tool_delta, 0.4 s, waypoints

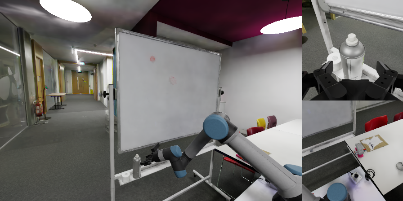R -36 577 865, -78 50 37, 43 0 90, 85. Camera 654, 0 13 99, 100 -3 0

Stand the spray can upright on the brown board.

R498498513500500500501
